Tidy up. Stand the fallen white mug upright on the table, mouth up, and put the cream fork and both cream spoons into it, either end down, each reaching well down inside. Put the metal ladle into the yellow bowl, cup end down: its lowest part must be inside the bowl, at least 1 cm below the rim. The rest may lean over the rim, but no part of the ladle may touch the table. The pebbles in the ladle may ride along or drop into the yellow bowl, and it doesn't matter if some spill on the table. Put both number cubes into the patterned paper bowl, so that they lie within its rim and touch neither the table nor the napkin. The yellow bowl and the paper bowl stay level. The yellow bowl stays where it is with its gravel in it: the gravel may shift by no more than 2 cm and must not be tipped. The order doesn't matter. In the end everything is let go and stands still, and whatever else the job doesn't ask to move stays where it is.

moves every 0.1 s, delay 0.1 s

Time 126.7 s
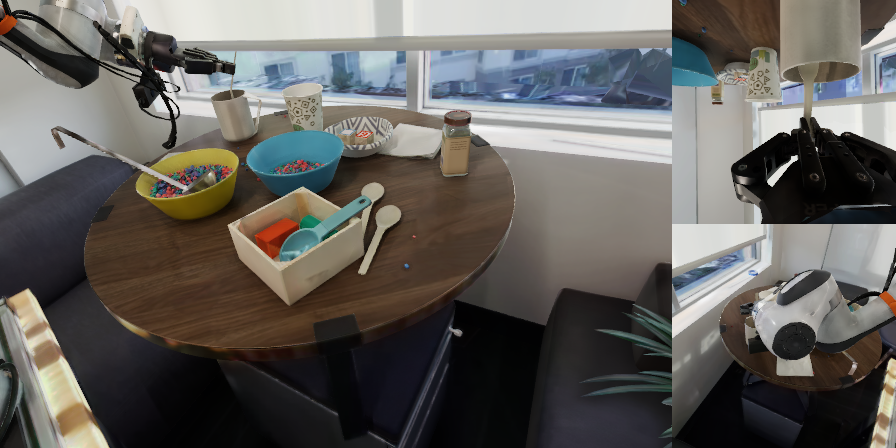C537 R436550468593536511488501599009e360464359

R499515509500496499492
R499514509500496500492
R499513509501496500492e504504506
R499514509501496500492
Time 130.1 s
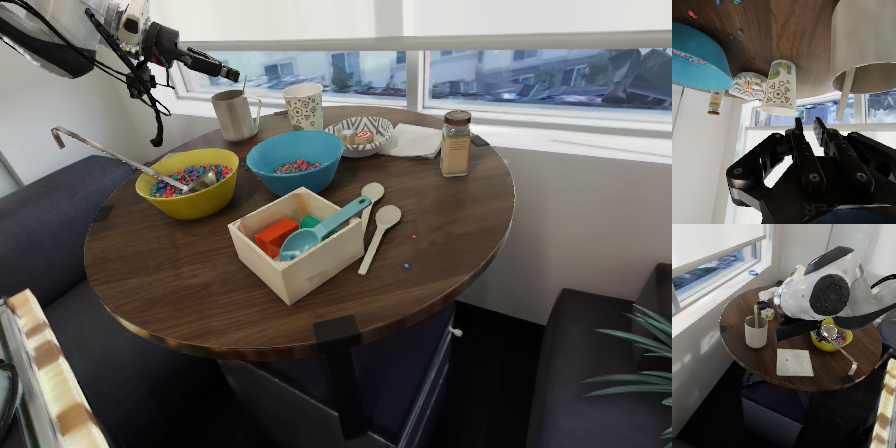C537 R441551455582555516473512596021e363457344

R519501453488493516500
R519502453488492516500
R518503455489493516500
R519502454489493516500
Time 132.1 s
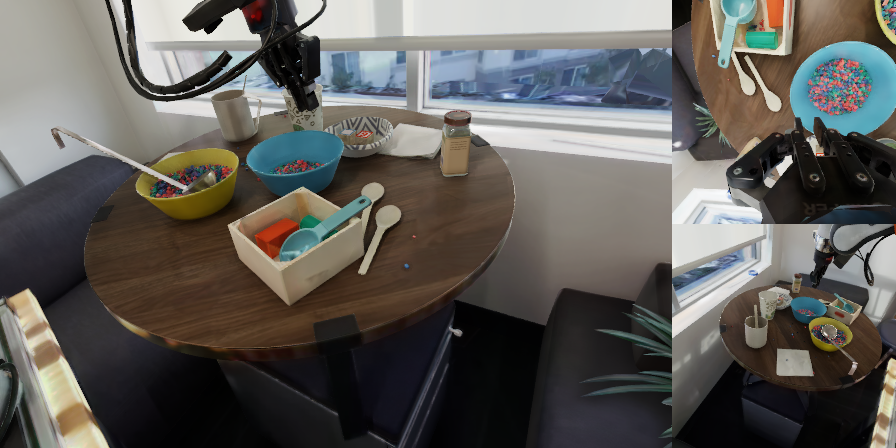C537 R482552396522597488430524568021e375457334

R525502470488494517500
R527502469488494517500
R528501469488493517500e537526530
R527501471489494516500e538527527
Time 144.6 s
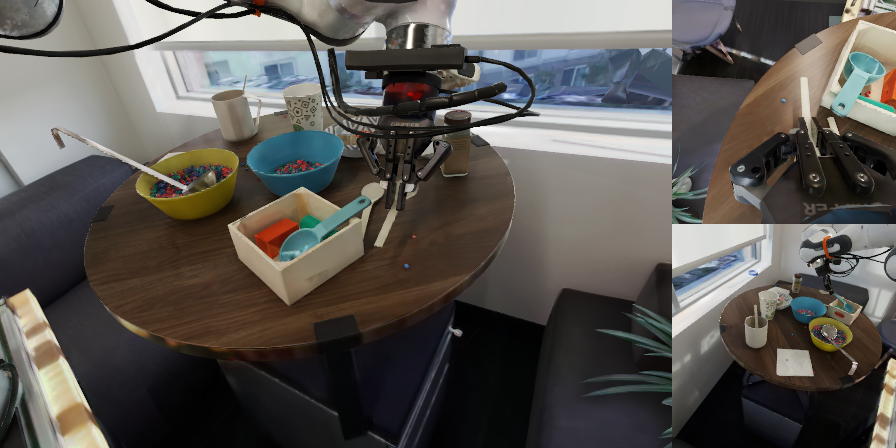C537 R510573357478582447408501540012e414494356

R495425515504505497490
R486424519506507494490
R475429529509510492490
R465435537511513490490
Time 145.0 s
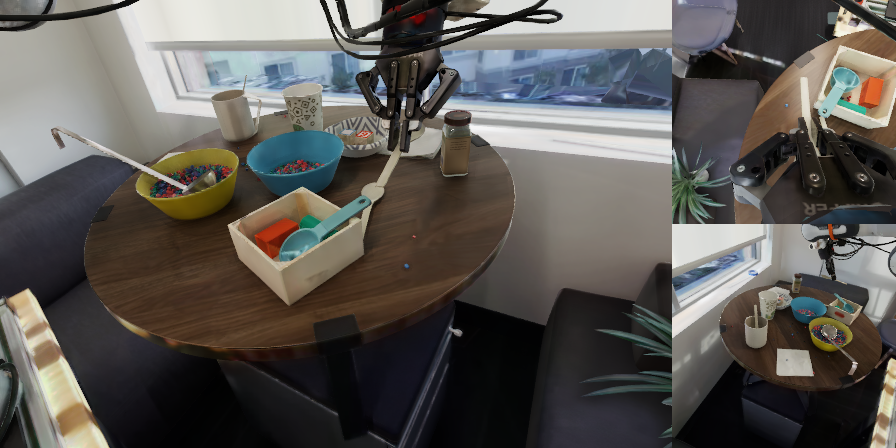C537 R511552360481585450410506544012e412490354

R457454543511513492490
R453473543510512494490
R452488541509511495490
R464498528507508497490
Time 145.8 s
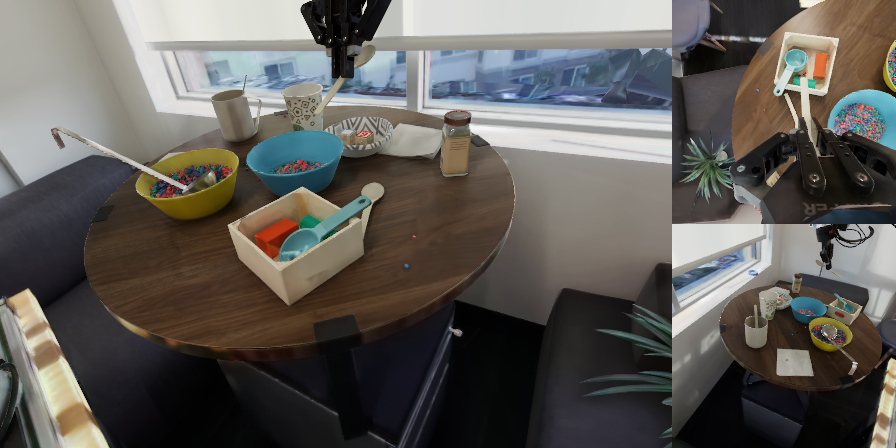C537 R495536381489593464421514559012e396473352

R464500529508507496490
R464499529507507495490
R462500532507507495490
R468500525506506496490
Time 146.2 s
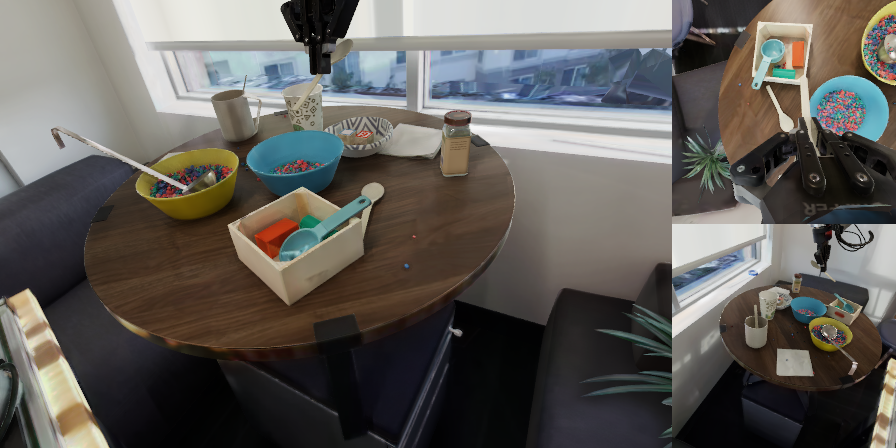C537 R487536391492595471426514565012e390468349

R467500526506506496490
R466500527506507495490
R463500531506508494490
R469499524505506496490
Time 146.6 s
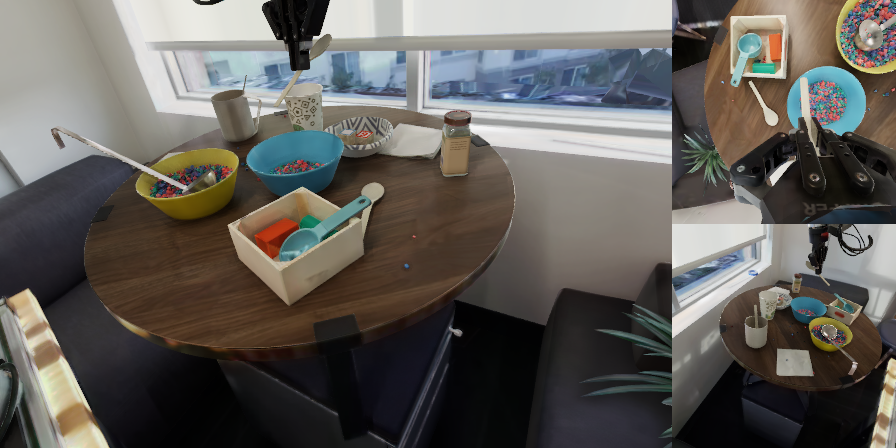C537 R479537400496597476430515570012e384464347

R468499524505506495490
R469499525505506495490
R466499529506507494490
R472499522505506495490
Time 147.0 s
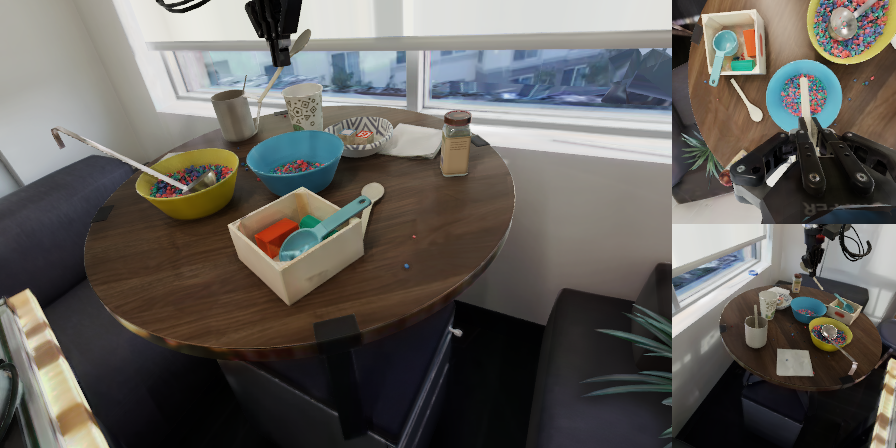C537 R471537409501598481435515575012e379461344

R471499523505506495490
R470499524505507494490
R467499528505508494490
R472499521504506495490
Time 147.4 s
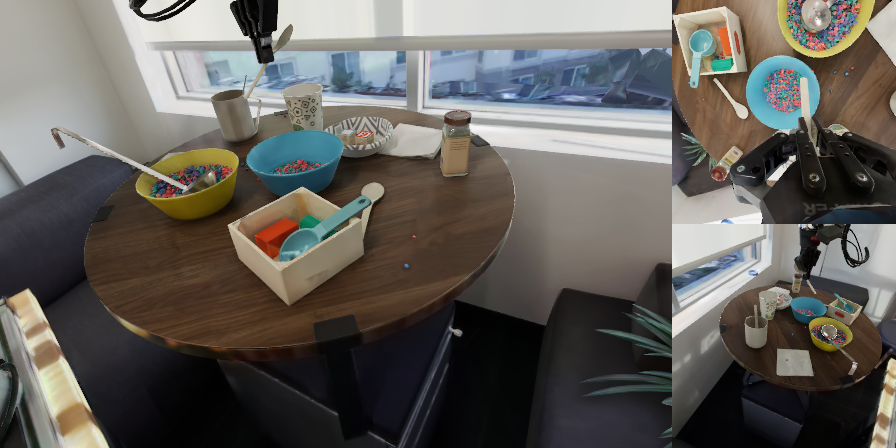C537 R463537418506599486441514579012e375459342

R472499522504506495490
R472499523505507495490
R469499528506508494490
R474499521504506495490
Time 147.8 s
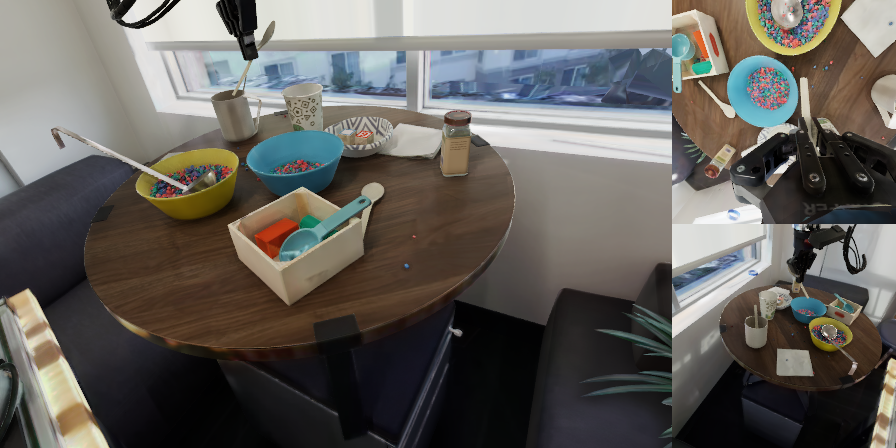C537 R455537427511599490447514583012e372458341

R473499522504506495490
R473499524505507495490
R470499528506508494490
R476500520504506495490
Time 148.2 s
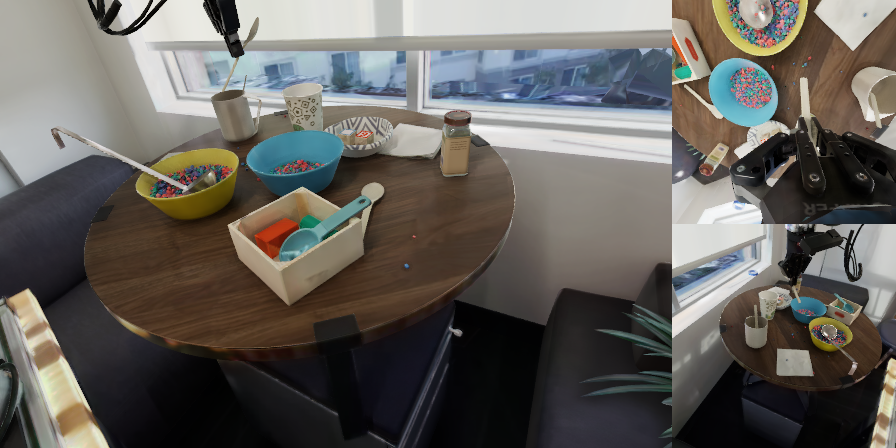C537 R447536437516599495452513587012e370457341

R474500521504506495490
R474500523504507495490
R471499528505508494490
R477499521504507495490
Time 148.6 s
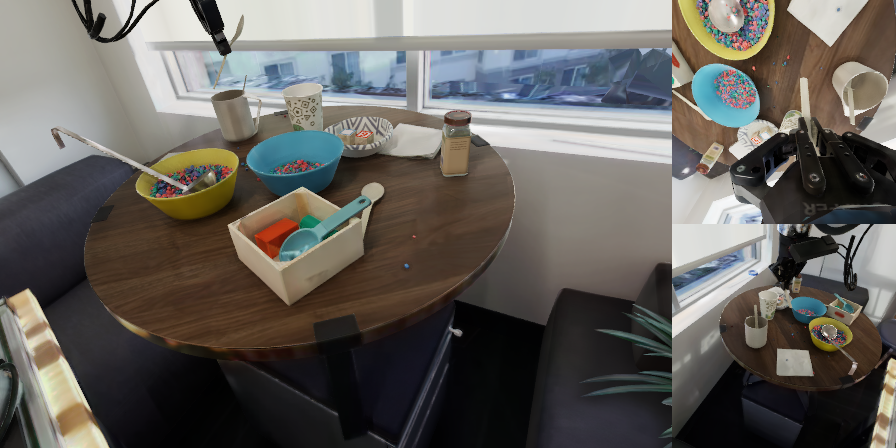C537 R440536445522598498458511590012e368457341

R476500523504507495490
R476501525504507495490
R475501528505508494490
R480502524504506495490
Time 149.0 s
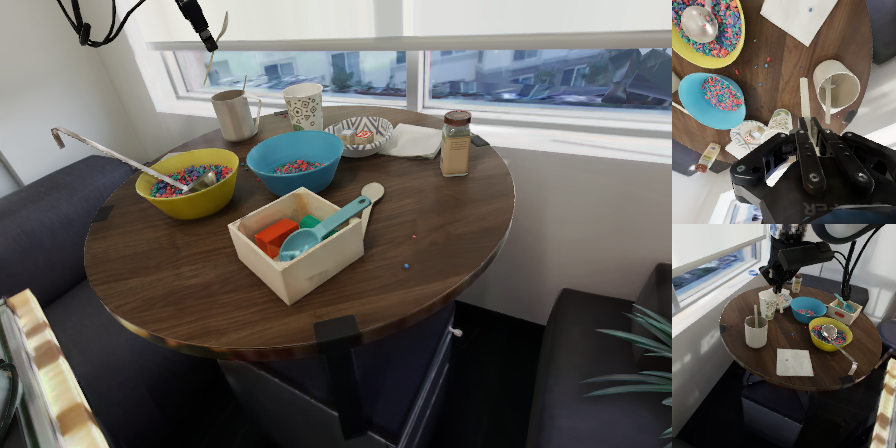C537 R431536453528596502464509593012e366457342

R483503523503506496490
R487504520502506497490
R490503519502506497490
R492502518502505497490
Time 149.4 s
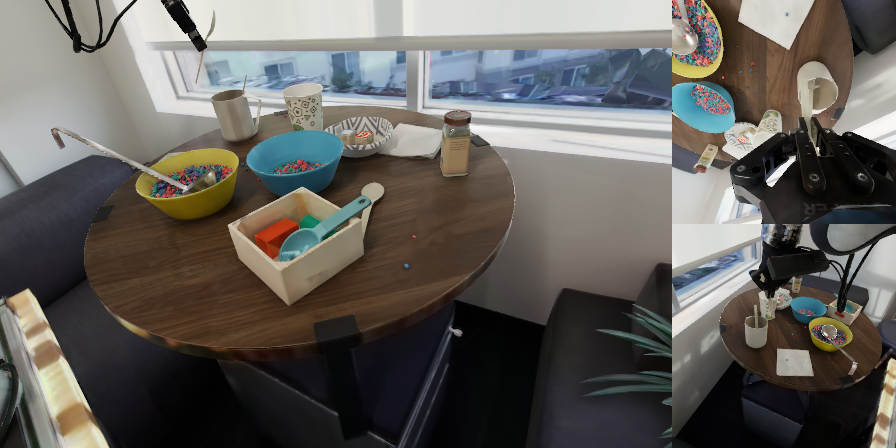C537 R425536460532595504469506595012e364457344

R494501517501504497490
R495500515501504498490
R497500514501503498490
R498500513500503498490
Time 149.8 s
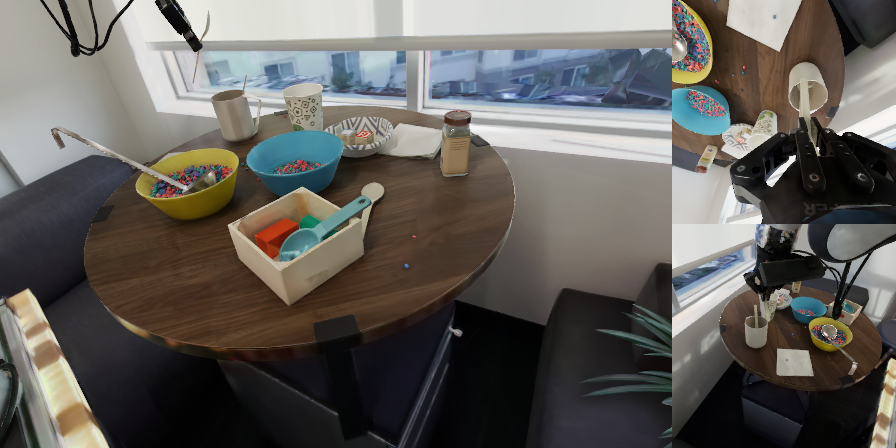C537 R421536463535594505472505596012e363458345

R498500512500503498490
R497500513500503498490
R499500510500503499490
R501501508
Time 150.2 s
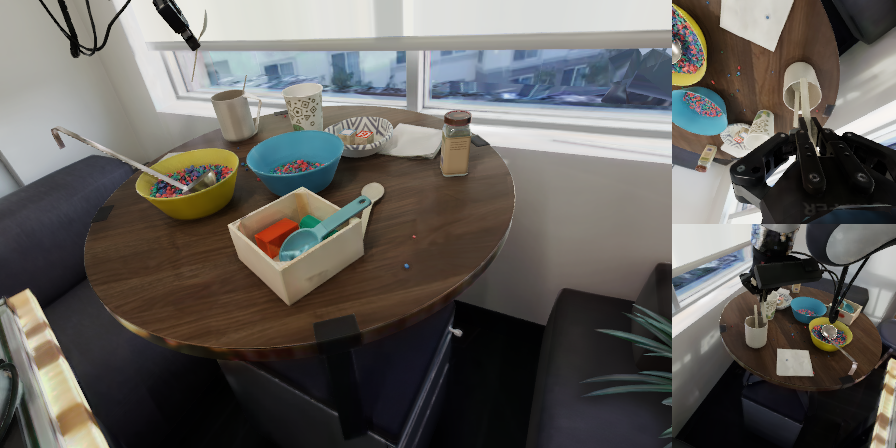C537 R420536466536593506473504596012e363458347

R503501506
R504501505
R503500504
R503500504
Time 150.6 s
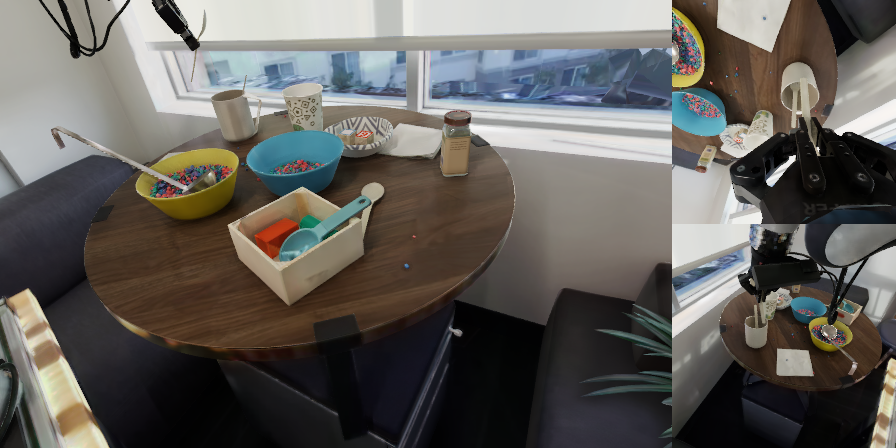C537 R419536466537593506474504596012e363459347

R503500503
R503501501
R502501499
R501500498
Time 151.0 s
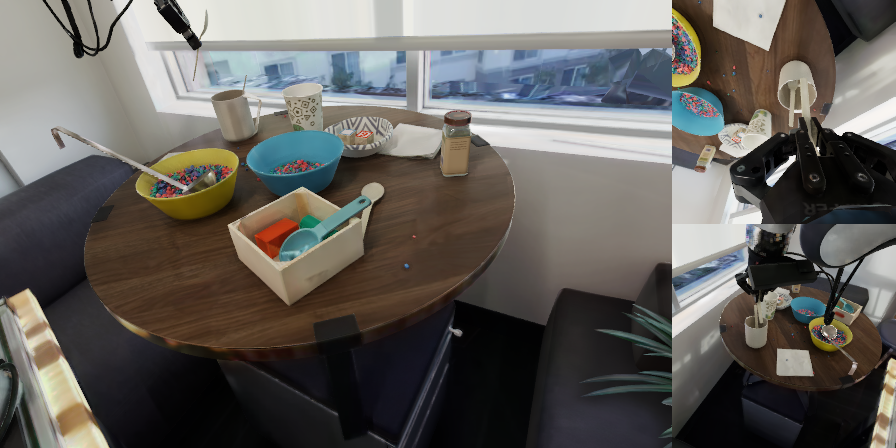C537 R420536468537593506474504597012e363459349

R500499497
R499499498
R499499498
R499500499
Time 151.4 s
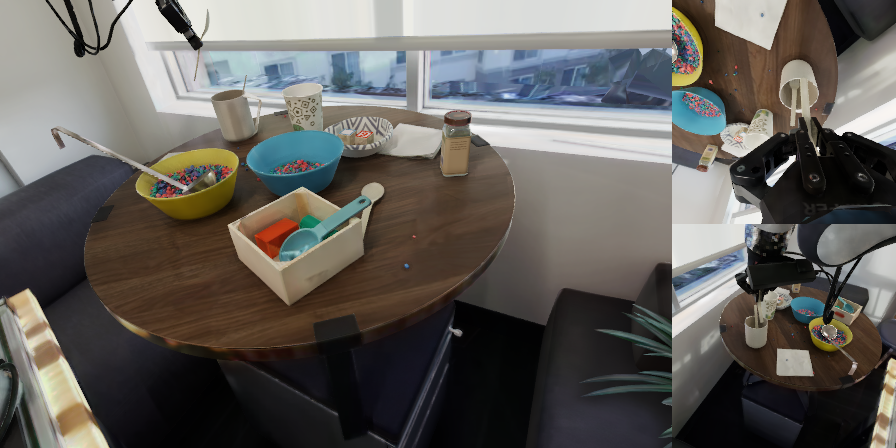C537 R420536468537593505475505597012e363460349

R499500499
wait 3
R512507501502502497490
R526513503504505494490
R534518506506506492490
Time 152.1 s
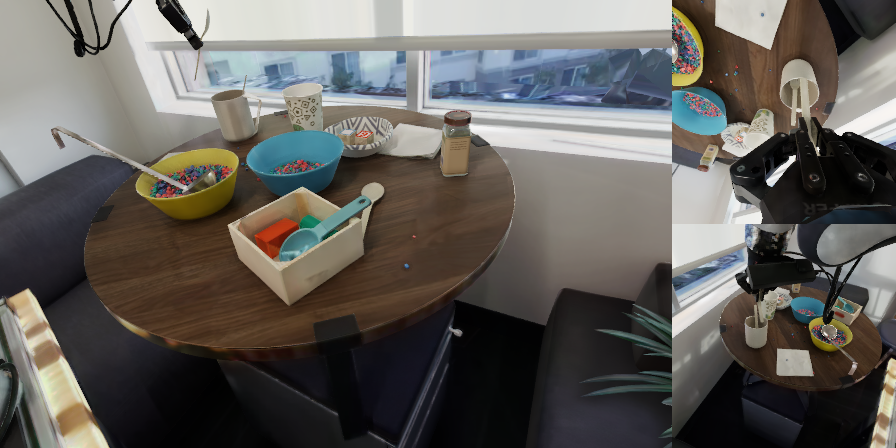C537 R422536467538592505476505597012e364460350

R529532507506504493490
R521543507505503495490
R512541505504501497490
R505542504503500498490
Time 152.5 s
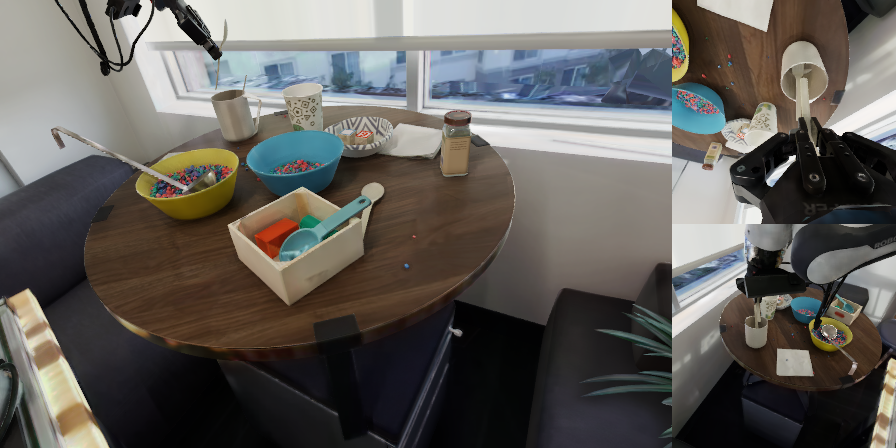C537 R430544468544590505482503598012e365461352

R502540503503499498490
R500537502503499499490
R500527502
R500523501
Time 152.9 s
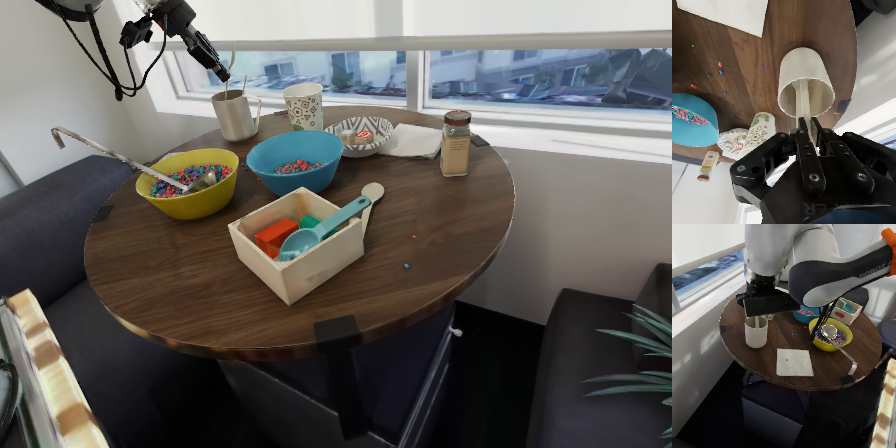C537 R430555469545589505483503598012e365463356

R501520501
R501519501
R501519501
R501515502
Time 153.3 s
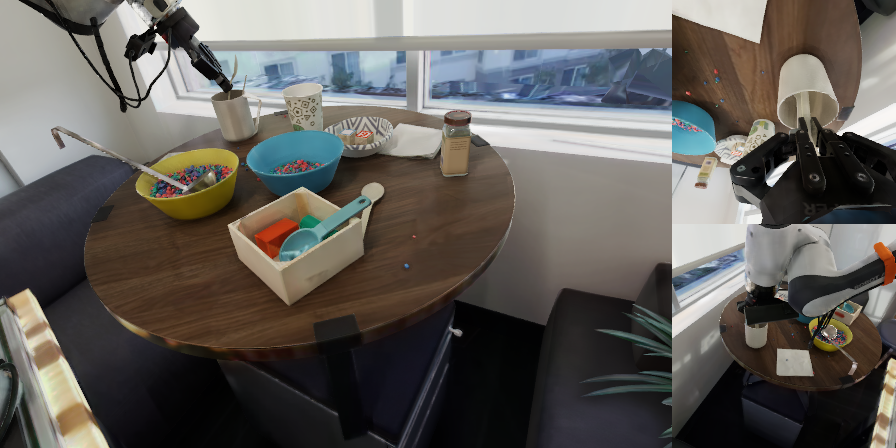C537 R430561468545589505483503599012e366464357

R501514502
R501513502
R501513502
R501513501
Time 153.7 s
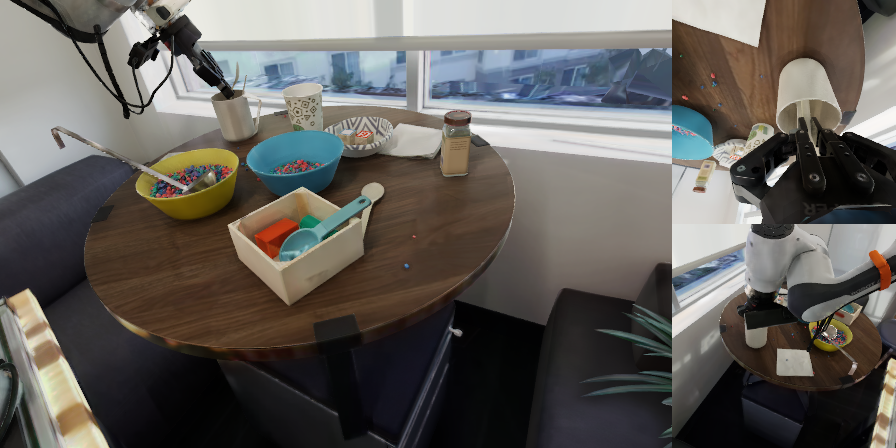C537 R430564469545589505483503599012e366465358

R501512501
R501509501
R501507501
R501505502502499499519
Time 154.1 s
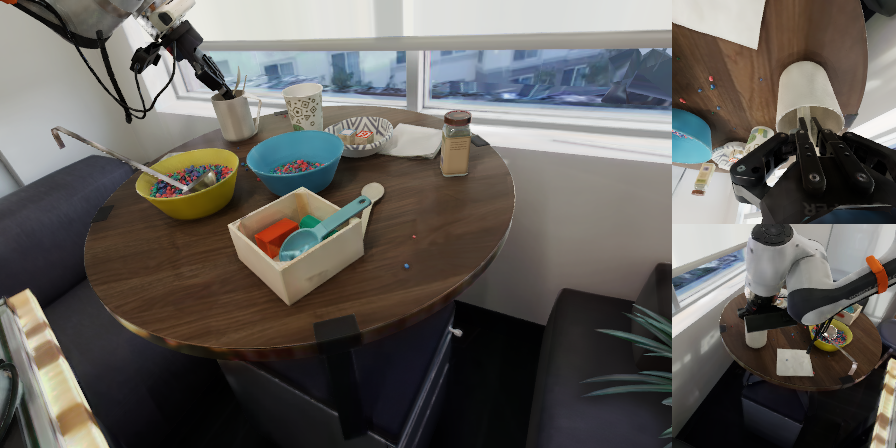C537 R430566469545589505483503599012e366465359

R500504502502499499519
R500504502502499499519
R500504502502498500510
R500504501
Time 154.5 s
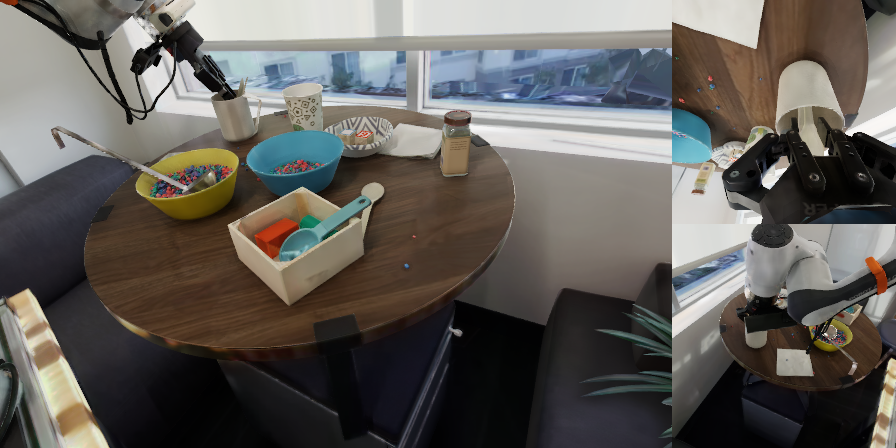C537 R430566469545589506483503599031e366465359

R500503500
hold
hold
hold
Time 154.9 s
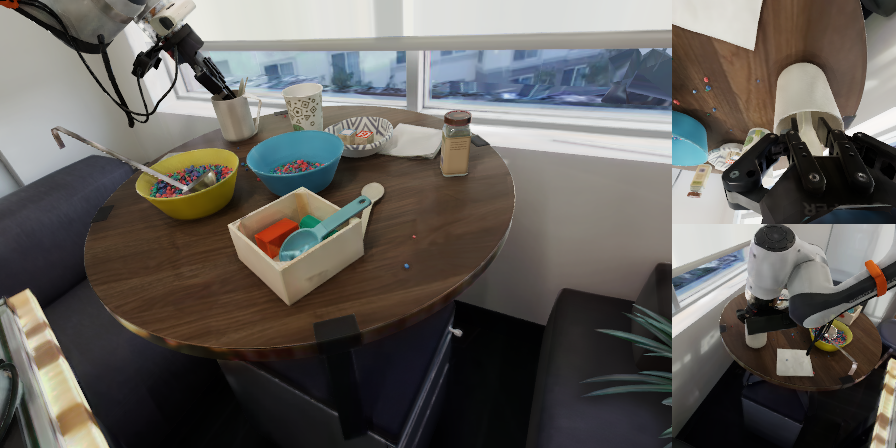C537 R430568469545589507482501598031e366465359

hold
R499499499
R498499499
R498499499
R498499499
R499499499
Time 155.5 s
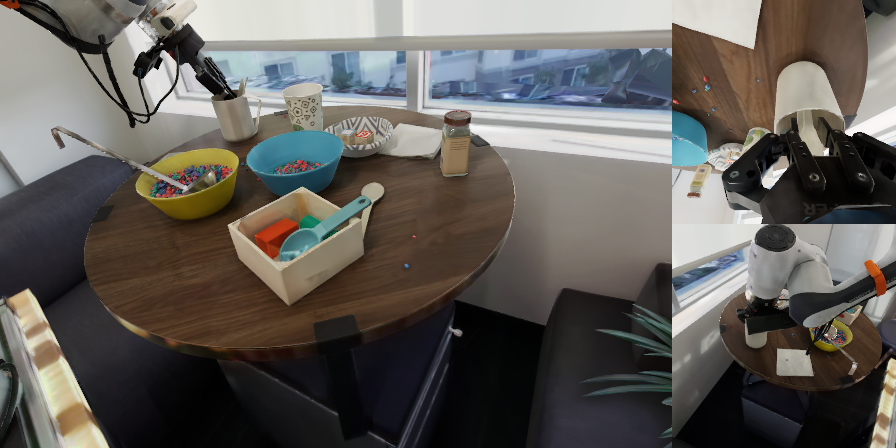C537 R430568469545589507482501598031e366465359

R499498499
R500498499
hold
hold
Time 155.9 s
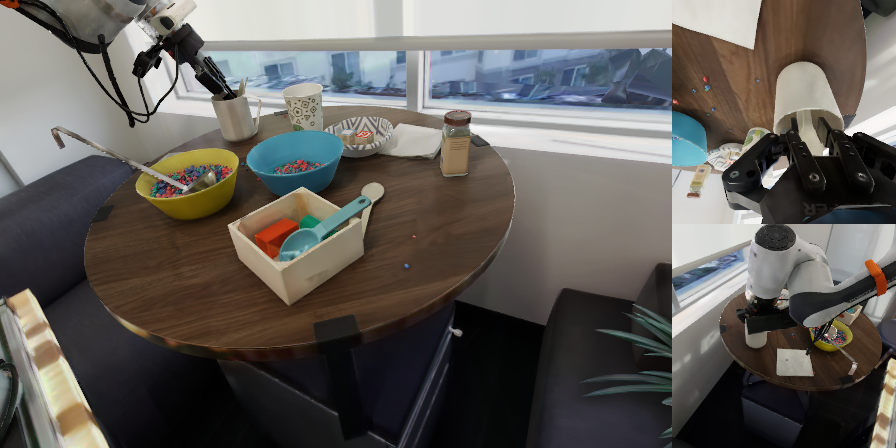C537 R430567469545589508482501598031e366465359

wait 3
R494489498
R488477497
R483467496
R480460494
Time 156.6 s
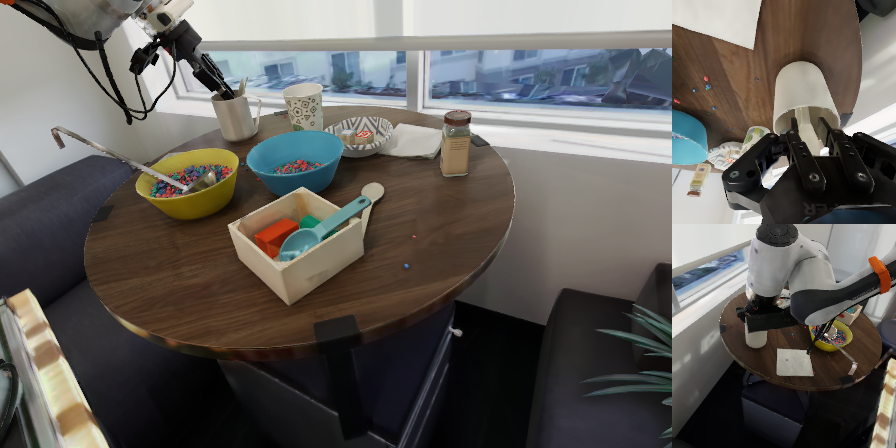C537 R429564469545589508481500598031e366464357

R486459484498498501500
R492461475496496502500
R506475466495493504500
R516488460494491506500
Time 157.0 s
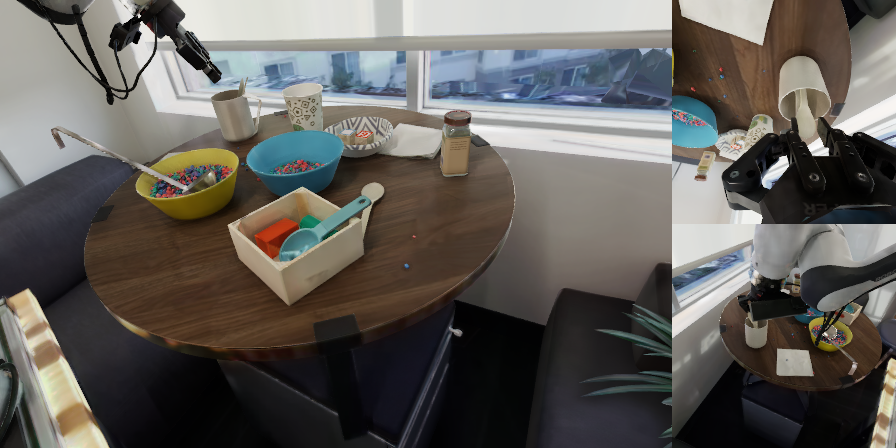C537 R426552466545589509478501598031e364460350

R524498456494490508500
R521503465495492507500
R520504468496492507500
R520503470497491507500
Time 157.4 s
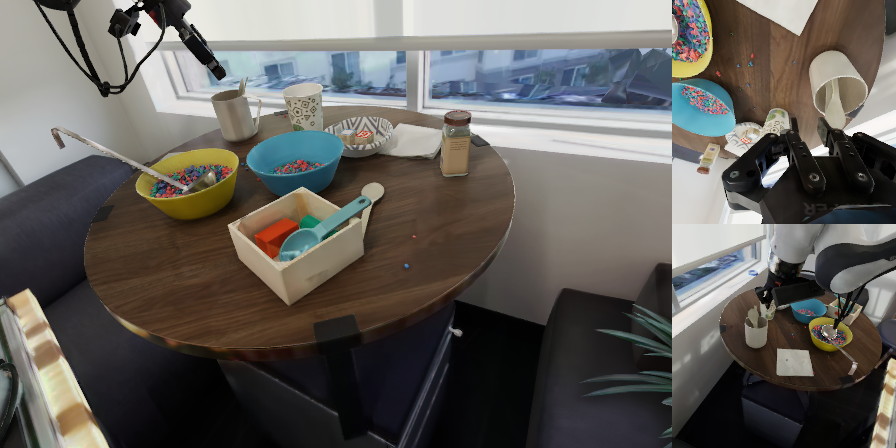C537 R433550454541591506470507595031e365457342

R522503468497489508500
R519502475498491506500
R521501474498491506500
R521501473498490507500
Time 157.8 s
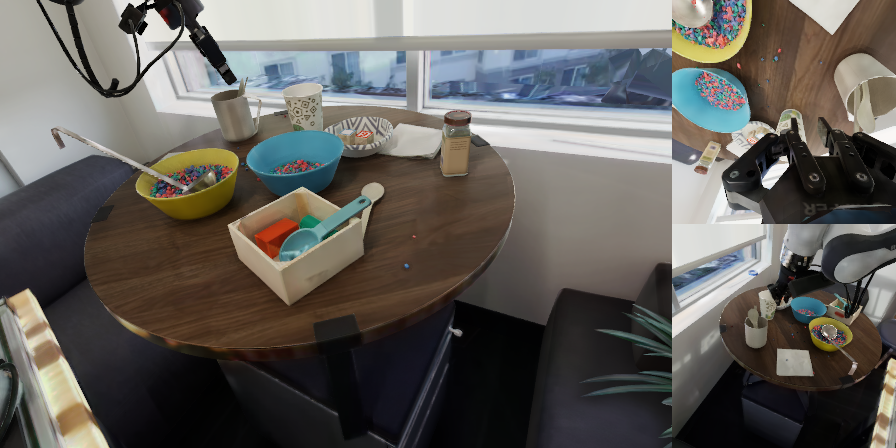C537 R440550445536593505461510591031e366456338

R524502469498489508500
R521501475499492506500
R522500474499492506500
R522500474498491506500
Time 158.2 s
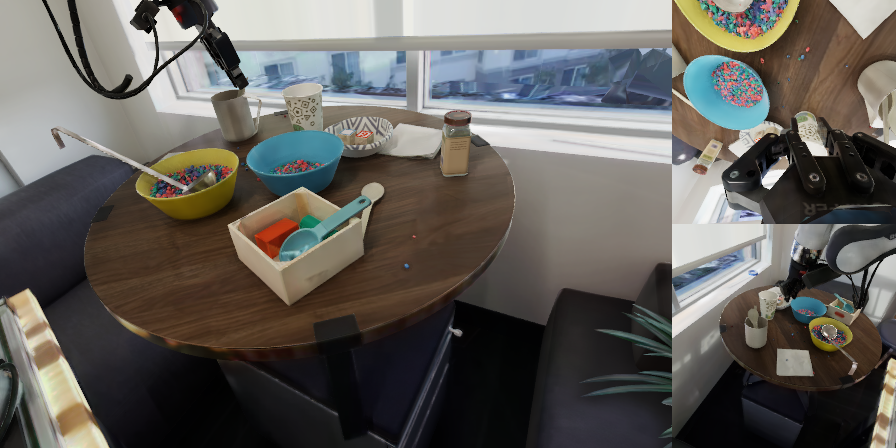C537 R447550435530595504452512587031e367455334

R525501470497489507500
R521501476498492506500
R521500473498492507500
R521500472497491507500
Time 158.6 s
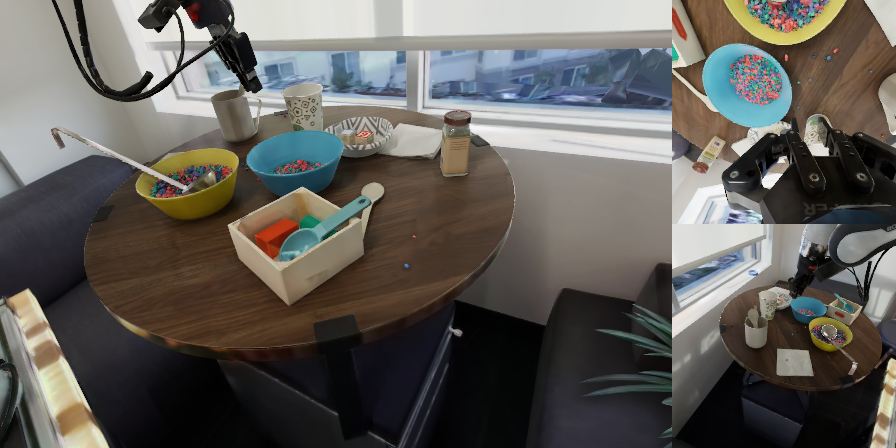C537 R455550426526596504443512581031e368455332

R524500467496490508500
R520499474497492507500
R522498473497492507500
R523497473496491507500
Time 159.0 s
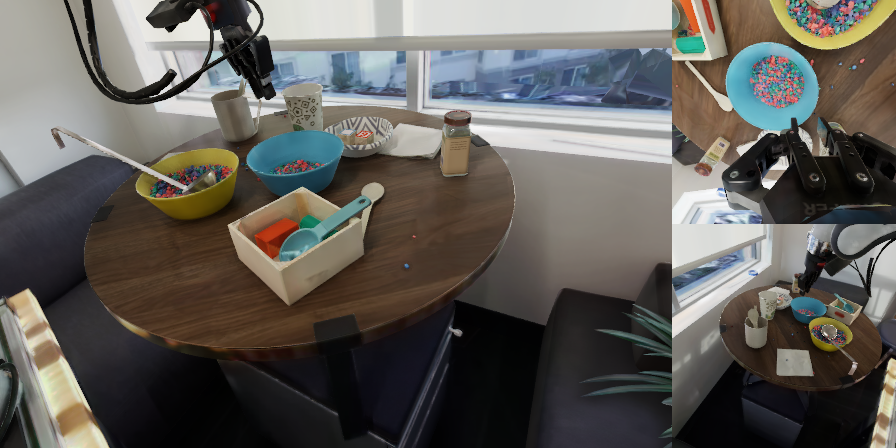C537 R462551416521598502435512575031e369454330

R527496470496490507500
R524496478497492506500
R526496478497492506500
R528498477496491507500
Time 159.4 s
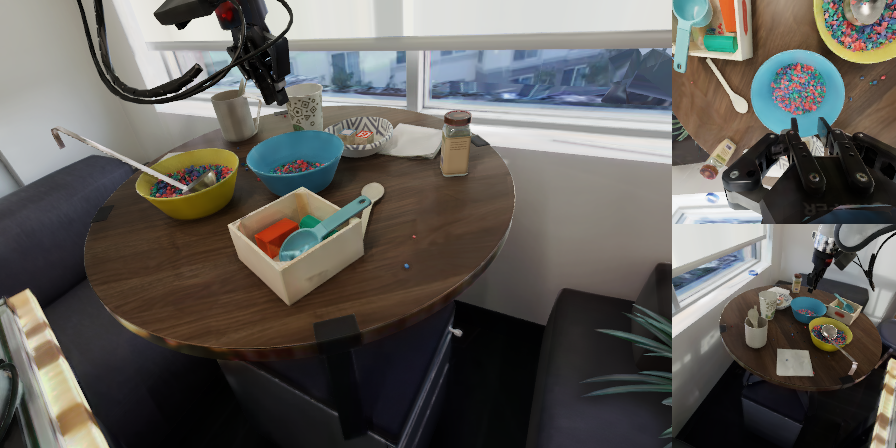C537 R468551406517599500428512568031e371454329

R532499474495490507500
R529499480496493506500
R531500480496493506500
R532500479496491506500
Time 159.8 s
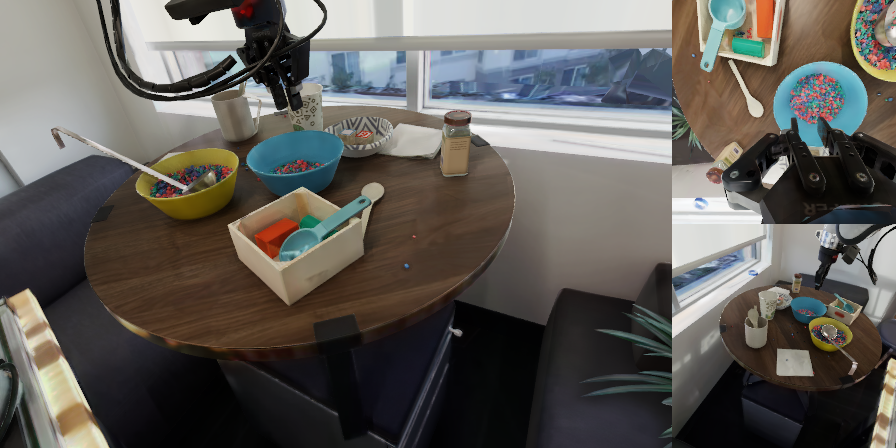C537 R474551396512599497421511560031e373455330

R536500475495490507500
R531499481496492506500
R532501480496492506500
R533503479496491506500
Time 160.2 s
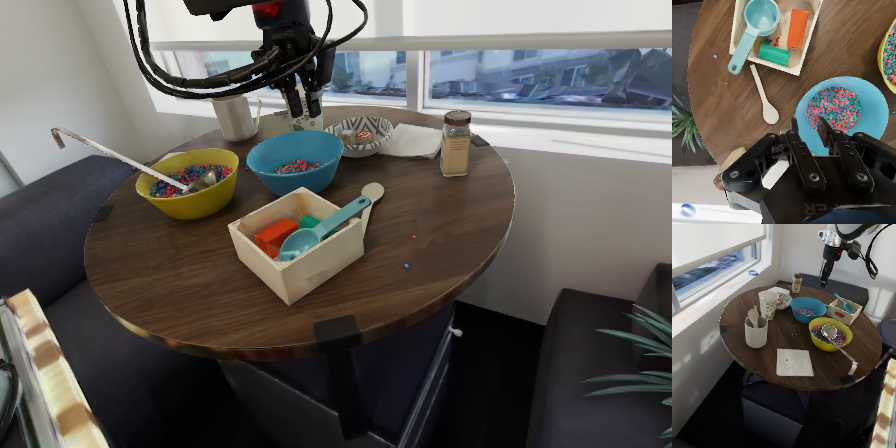C537 R482551387507600493415510552031e376456332

R536504475495490507500
R531503482496492506500
R530513485496491506500
R528523488495490506500
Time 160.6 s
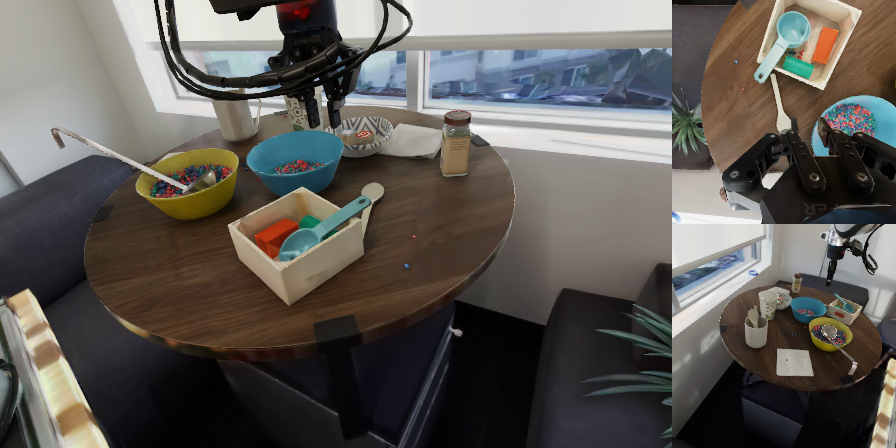C537 R489552378503599489410507543031e381458335

R527530488495489507500
R524527491495491506500
R521526495496492505500e526518518
R518523499497494504500e523516515
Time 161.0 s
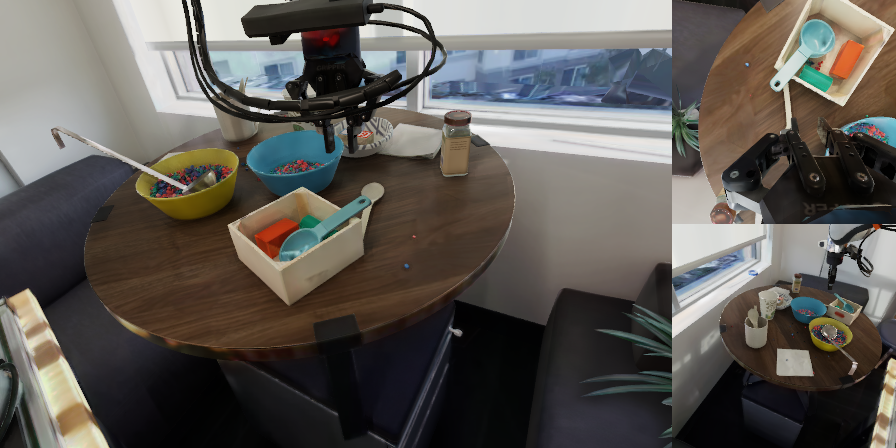C537 R494560372499599484406504533031e386462339

R515520502498494504500
R514517502498495503500
R514514503498496502500
R513512504499497501500
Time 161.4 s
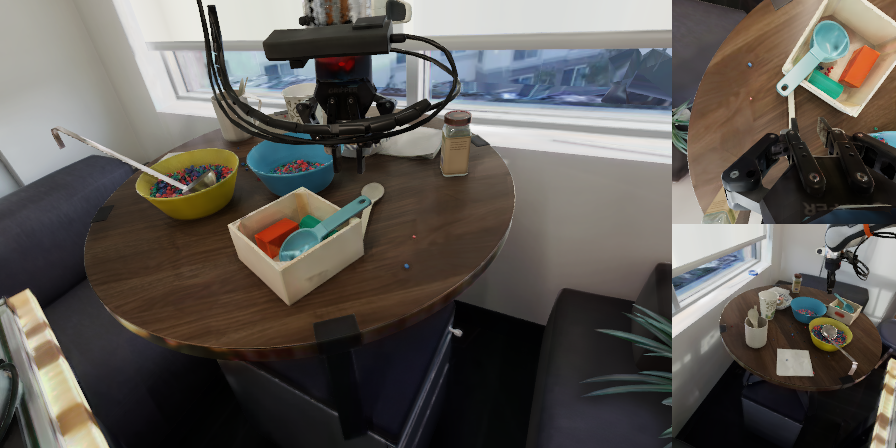C537 R495567370496598482404501527031e390464341

R513510504499497501500
R513509504
R514509504499497500500
R514510505
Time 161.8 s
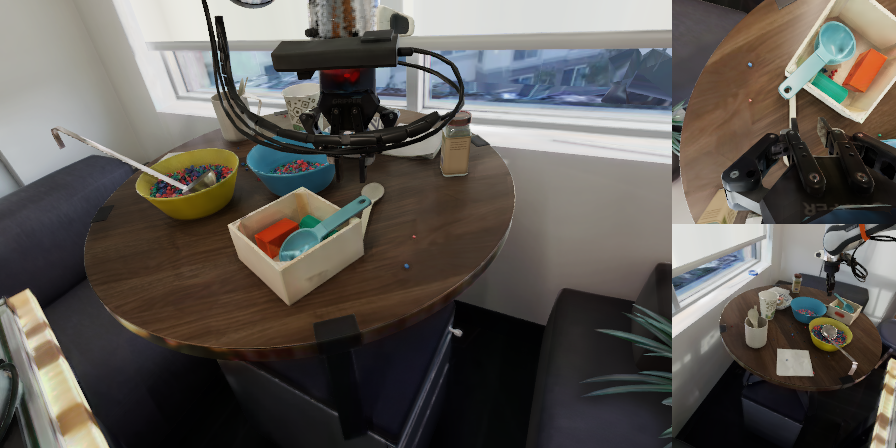C537 R495570369495598480403500524031e392466342

R514508506
R514506506
R514503507
R514502507
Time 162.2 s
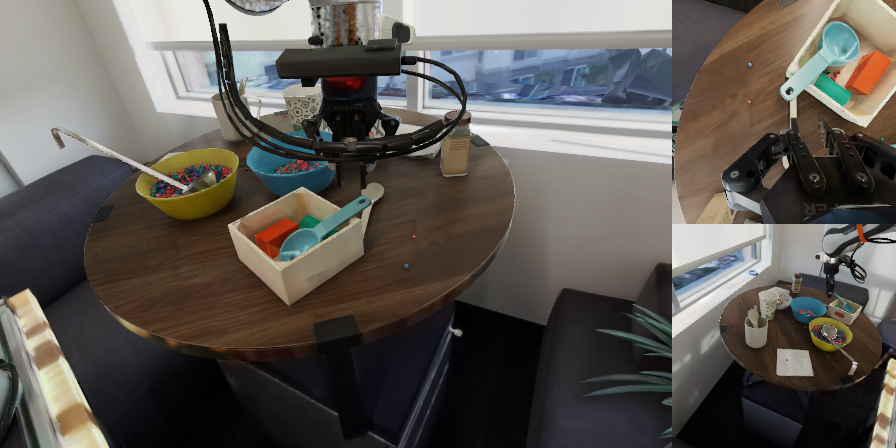C537 R496572368494598479403499523031e393467343

R513501507
R513501507
R511502506
R508502505
